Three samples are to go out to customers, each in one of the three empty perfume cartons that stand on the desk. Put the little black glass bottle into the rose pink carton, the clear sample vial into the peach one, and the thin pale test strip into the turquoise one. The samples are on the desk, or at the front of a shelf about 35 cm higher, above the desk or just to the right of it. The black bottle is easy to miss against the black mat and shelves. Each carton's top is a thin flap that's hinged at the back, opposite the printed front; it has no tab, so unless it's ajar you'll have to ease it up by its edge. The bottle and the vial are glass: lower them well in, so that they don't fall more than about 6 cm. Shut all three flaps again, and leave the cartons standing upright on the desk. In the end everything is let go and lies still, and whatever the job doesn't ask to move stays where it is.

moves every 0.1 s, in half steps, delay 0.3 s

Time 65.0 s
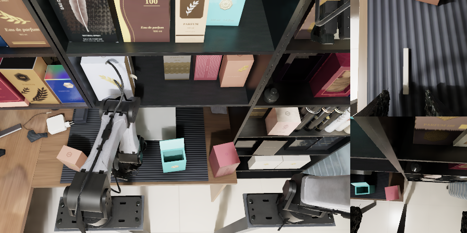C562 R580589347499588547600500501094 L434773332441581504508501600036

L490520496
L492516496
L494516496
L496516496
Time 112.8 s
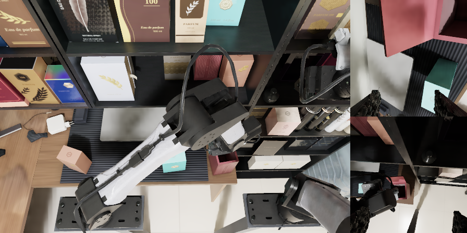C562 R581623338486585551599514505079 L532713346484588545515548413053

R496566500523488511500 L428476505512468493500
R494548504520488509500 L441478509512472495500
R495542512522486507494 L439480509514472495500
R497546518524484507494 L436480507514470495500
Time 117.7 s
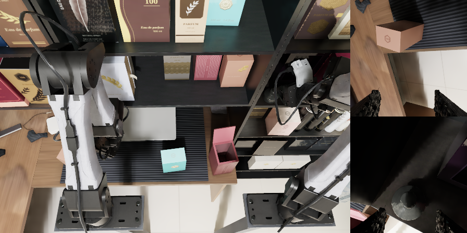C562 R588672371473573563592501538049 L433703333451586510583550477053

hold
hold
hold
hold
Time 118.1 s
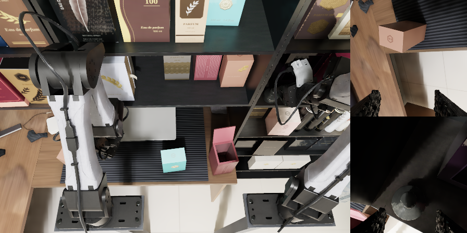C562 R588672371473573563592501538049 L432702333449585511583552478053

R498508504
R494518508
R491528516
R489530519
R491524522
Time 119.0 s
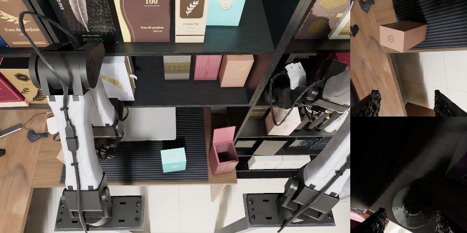C562 R586679373472574561592503538049 L432702333449585511582552478053

R497508512
R497508512
R498508510
R498506508
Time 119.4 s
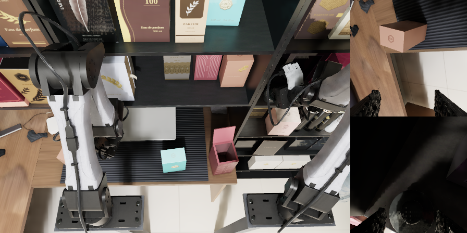C562 R586681375473574562592503538049 L432702333449585511582552478053

R498500504
R500496502
R498496502502500498495
R498496502502500498495
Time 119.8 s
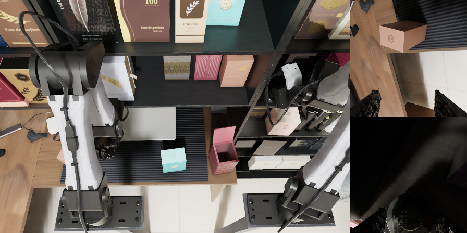C562 R586683376473574562592502538049 L432702333449585511582552478053

R498496502502500498492
R498496500502500498492
R498496500500500498492
R498496498500500500492
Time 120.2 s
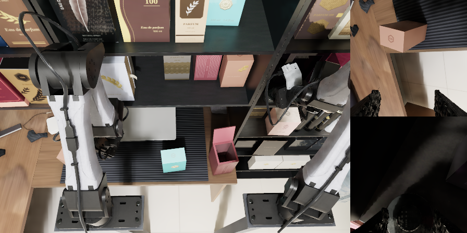C562 R586683376473573562593502538043 L432702333449585511582552478053

R498498498500500500492
R498498498500500500492
R498498498500500500492
R498498498500500500492
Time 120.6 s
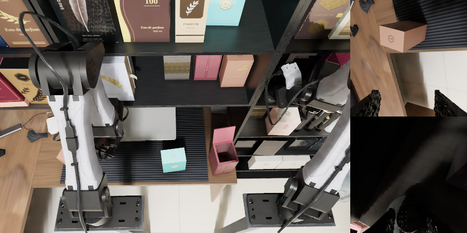C562 R586682376473573562593501538030 L432702333449585511582552478053

R500498498500500500492
R500498498500500500492
R500498498500500500495
R500498498500500500495
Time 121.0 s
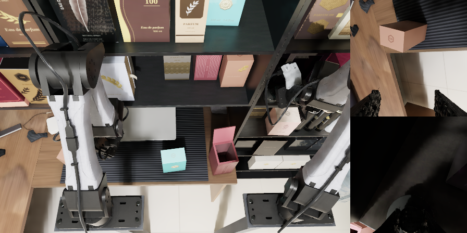C562 R586682376473573562593501538021 L432702333449585511582552478053

R500498498500500500506
hold
hold
hold
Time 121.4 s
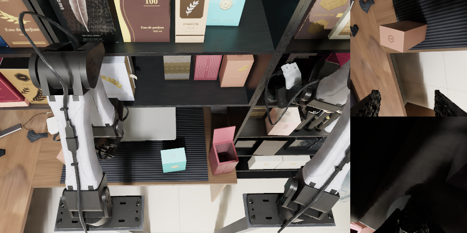C562 R586682376473573562593501538021 L432702333449585511582552478053

hold
R504472504506500498500
R508446510510500496500
R507446482510500496500
R506458452508498496500
R501484436
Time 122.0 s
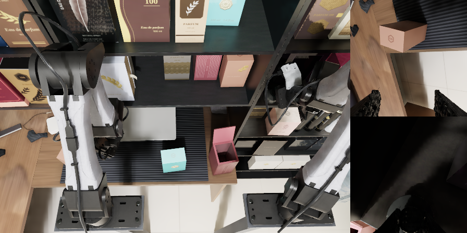C562 R586682376473574562593501538021 L432702333449585511582552478053

R497498430
R489498431504494500500
R485492441508494500500
R466496460512492501500
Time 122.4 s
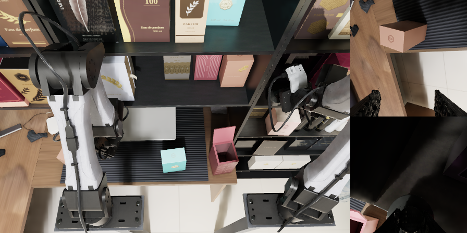C562 R586676370476572565593499536021 L432702333449585511582552478053

R449500478516490501500
R444500489516490501500
R434504501514494501500
R433508511514498499500
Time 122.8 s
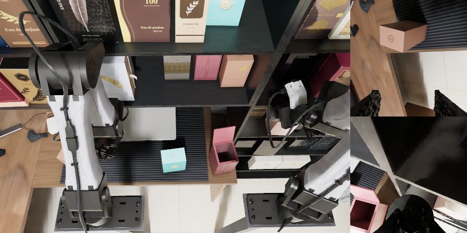C562 R583678355476575562594500535021 L432702333449585511582552478053

R430520509512500499500
R455518510508504500500
R459516512510508500500
R453512518512510499500
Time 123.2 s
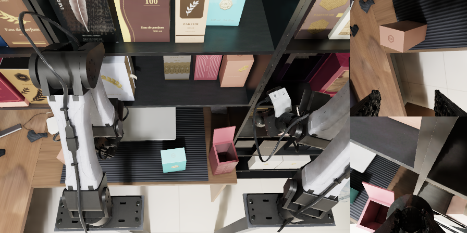C562 R572680352472573563591499541021 L432702333449585511582552478053

R435524509510508498500
R451516510510508500500
R459512516512512501500
R455510520514512501500
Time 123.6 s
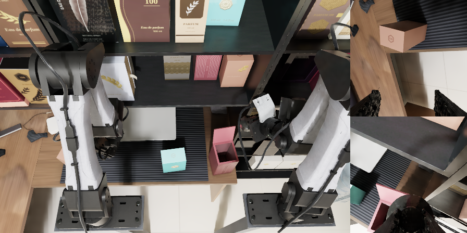C562 R562684350472573562591499542021 L432702333449585511582552478053

R437520511512510501500
R451514512510508500500
R455512520512512501500
R449512528516514503500
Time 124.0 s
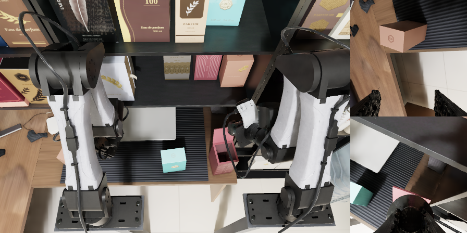C562 R552689348472573562590498543021 L432702333449585511582552478053

R433524521514512503500
R447518515510510502500
R453516518510514502500
R451520518510516502500
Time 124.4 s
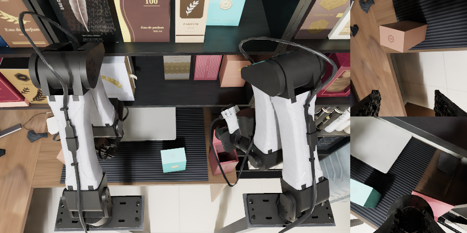C562 R541693345471573561589498545021 L432702333449585511582552478053

R435532509508512500500
R452530504506510500500
R460534502504512498500
R460542498502514496500
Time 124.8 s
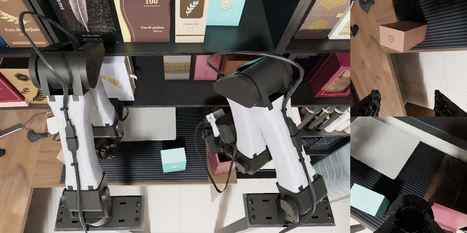C562 R530696345470572563589497545021 L432702333449585511582552478053

R448548495500514494500
R458542494500510494500
R464544494500512494500
R468550494498514492500
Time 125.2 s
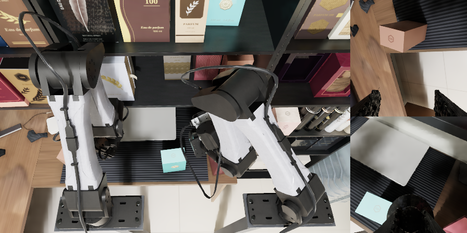C562 R517700344468569565589498546021 L432702333449585511582552478053

R454556492498512490500
R464546492500510492500
R466548492500510490500
R468554492501512488500
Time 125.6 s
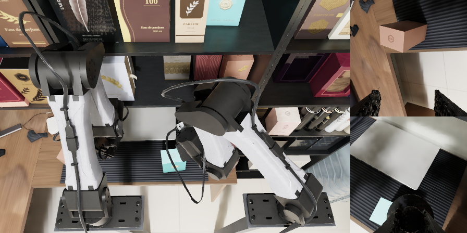C562 R506703342467568565589499546021 L432702333449585511582552478053

R454558492501510488500
R468550492500508490500
R470552493500508490500
R472558493501510488500
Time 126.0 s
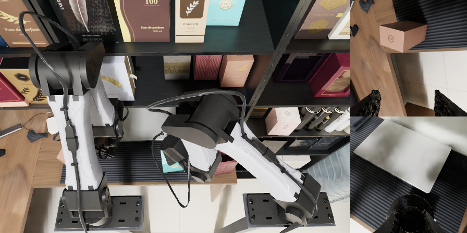C562 R495708341467568565589499546021 L432702333449585511582552478053

R456566492503510488500
R470552493502508490500
R476560491502504490500
R482572495502504490500
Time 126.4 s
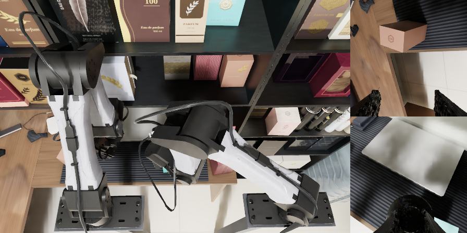C562 R484712339466568565588500547021 L432702333449585511582552478053

R472584497502502490500
R472592493500498492500
R471594489500494494500
R474600491500492496500
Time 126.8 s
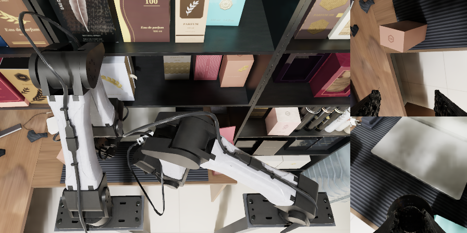C562 R475719337465568564588500548021 L432702333449585511582552478053

R490580492500494496500
R490582490498490496500
R483586487498486498500
R469598486498482502500
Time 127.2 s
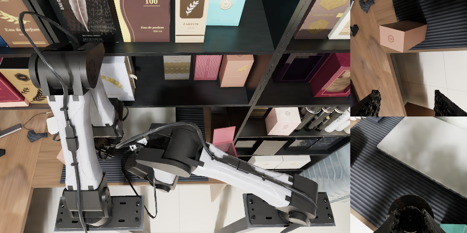C562 R468730336462568563586501551021 L432702333449585511582552478053

R483580485498484500500
R493574484498486496500
R495568486498488494500
R491568488500490496500
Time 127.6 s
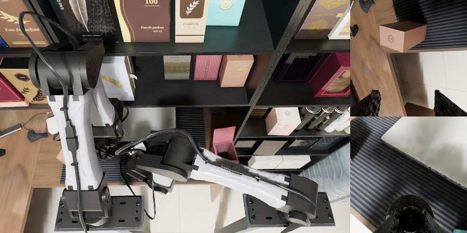C562 R464741335459569560584503554021 L432702333449585511582552478053

R507570484498492490500
R521568483497492486500
R527564485497494486500
R525556489499494486500
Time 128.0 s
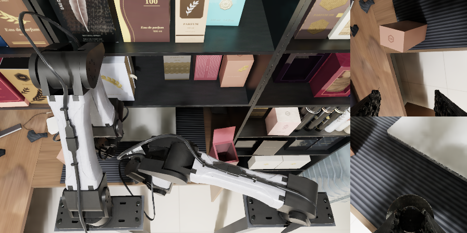C562 R461747335456568558582505557021 L432702333449585511582552478053

R520550491499496488500
R520548491499496488500
R520548491499496488500
R524552491499496488500
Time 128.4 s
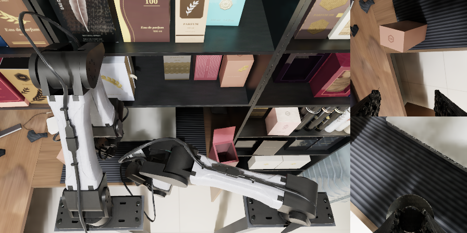C562 R462752334457571556581503558021 L432702333449585511582552478053

R525548489499496488500
R525544489498496490500
R522538491498496492500
R518534491500496492500
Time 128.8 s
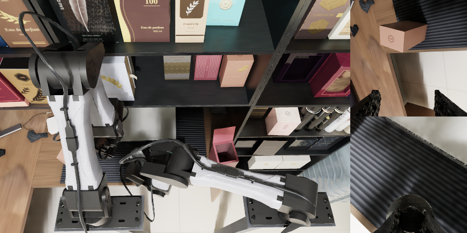C562 R462755334458572556581502558021 L432702333449585511582552478053

R518532493500496492500
R518532493500496492500
R520528493500498492500
R516518495
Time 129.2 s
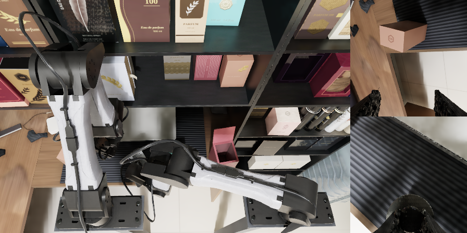C562 R462756333459572555581502558021 L432702333449585511582552478053

R504506498
R494496502
R492494502
R496496502
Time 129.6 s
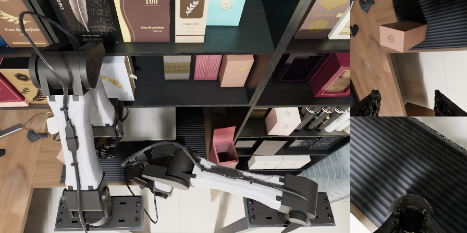C562 R466760332461574555580498559021 L432702333449585511582552478053

hold
hold
hold
hold
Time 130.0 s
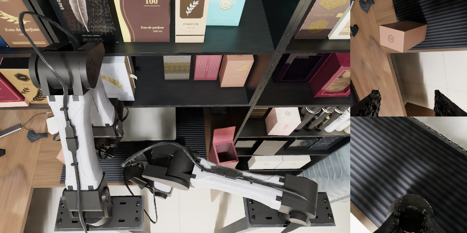C562 R465760332461574555580499560021 L432702333449585511582552478053

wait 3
R500504502
R500510502498500500500
R500520502496500498500
R506528498494500496500
R512534497492500494500
R516532493492500492500
R514532493492500494500
R512530495492500494500
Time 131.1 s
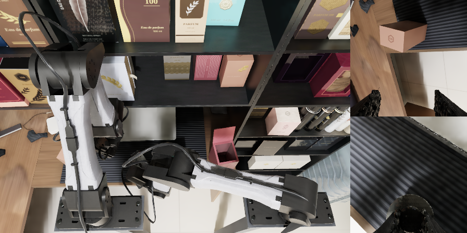C562 R463761333460573555580499560021 L432702333449585511582552478053

R510526496494500496500
R512524495494500496500
R510520492494498498500
R510518494494500498500
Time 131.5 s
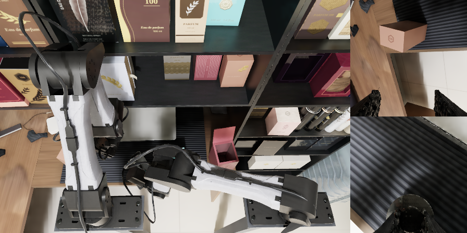C562 R463764333461574554580498560021 L432702333449585511582552478053

R508514494494500498500
R506512494494500498500
R508512496494500498500
R508512496
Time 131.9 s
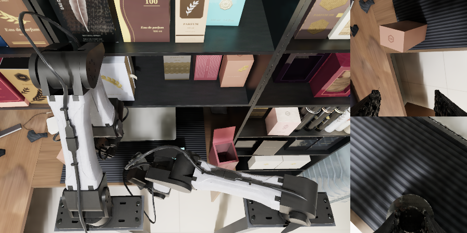C562 R464765332462575554580498560021 L432702333449585511582552478053

R506510494
R506508496
R504506498
R504504500
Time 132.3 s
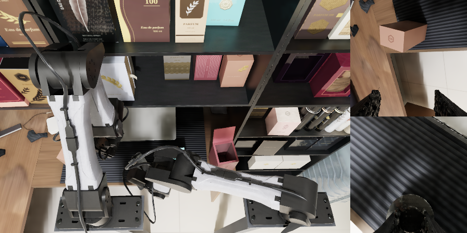C562 R464766332462575554580498560021 L432702333449585511582552478053

hold
hold
hold
hold
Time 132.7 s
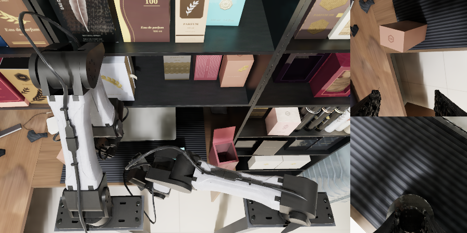C562 R464767331462576552580498560021 L432702333449585511582552478053

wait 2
R502500500500500500522
R502502500500500500522
R502502500500500500513
hold
